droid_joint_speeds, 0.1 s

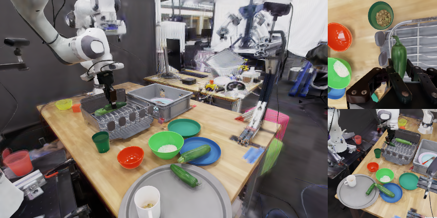R joints 34 9 -4 -133 -10 137 37, 442 230 187, -1 -15 -99, 2 99 -15, 31. Camera 238 -521 502, 50 75 -43, 81 -58 -5

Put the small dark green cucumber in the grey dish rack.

[0.16, 0.52, 0.12, 0.27, -0.16, 0.16, 0.08, 1.00]
